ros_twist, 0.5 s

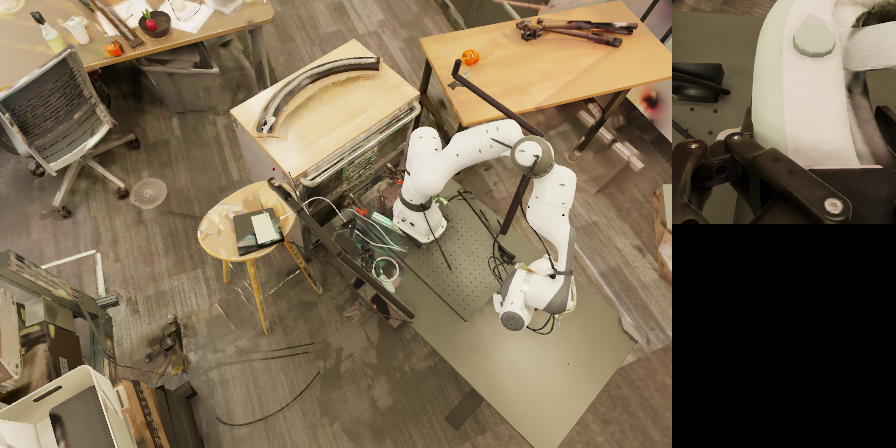R -95 507 105, -77 -11 -63, -13 99 -1, 82. Camera 778 449 1584, -30 -35 -89, -76 65 0

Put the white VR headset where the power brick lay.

twist: {linear: {x: -0.001, y: -0.001, z: 0.000}, angular: {x: 0.00, y: 0.00, z: 0.00}}
gripper: {position: 0.042}
